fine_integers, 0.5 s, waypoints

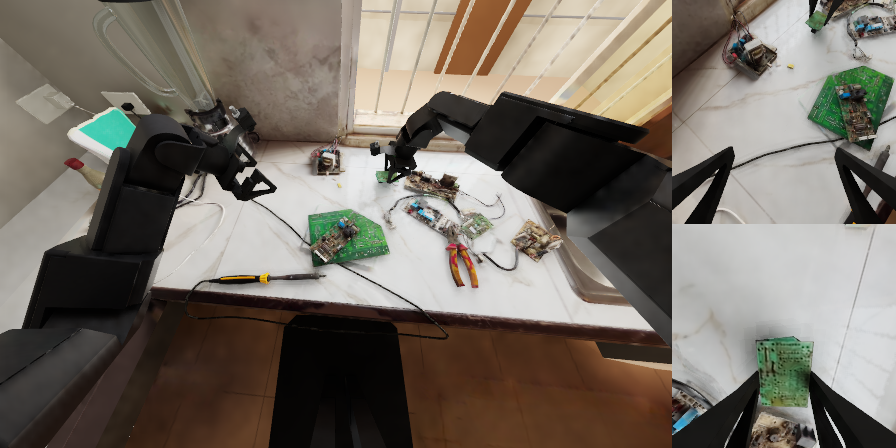R 674 -149 32, -1 23 -97, 100 7 1, 47. L 532 200 173, 38 -49 -79, -79 -61 0, 99. Base. Camera 218 24 492, 50 0 -87, 1 -100 0
67441,-14881,3185,-20223,-21691,-2441,4716,53167,19978,17275,24415,-12014,8452,9890,0,0,0

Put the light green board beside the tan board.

67123,-14736,2739,-20178,-21636,-2382,3852,53156,20002,17254,24419,-12000,8450,9889,0,0,-1
